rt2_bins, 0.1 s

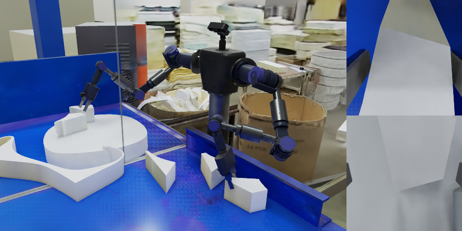R 740 -482 275, 51 0 -86, -1 -100 0, 90. L 344 562 96, -18 33 -93, -87 -50 0, 63. Camera 1325 1482 931, -52 -78 -34, -83 56 0

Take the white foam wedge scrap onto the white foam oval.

0 119 141 129 130 126 137 0 128 128 134 128 129 128 193
